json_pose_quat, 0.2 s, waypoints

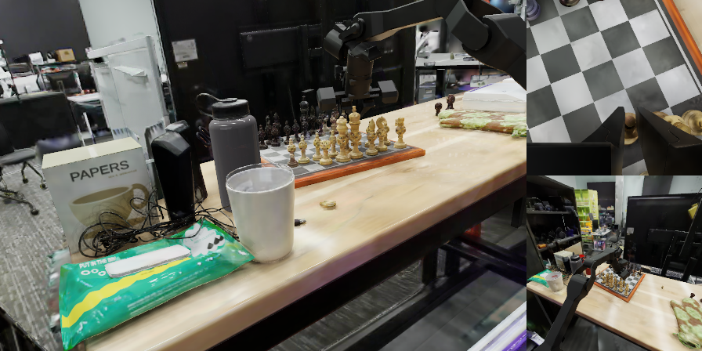R 568 -81 99, 40 -28 -87, -56 -83 1, 7. Camera -65 581 295, 81 -48 -35, -54 -84 -11
{"arm": {"position": [0.568, -0.081, 0.099], "rotation": [0.077, 0.926, -0.282, 0.240], "gripper": 0.007}}

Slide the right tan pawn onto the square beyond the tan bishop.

{"arm": {"position": [0.560, -0.080, 0.099], "rotation": [0.075, 0.928, -0.283, 0.232], "gripper": 0.000}}
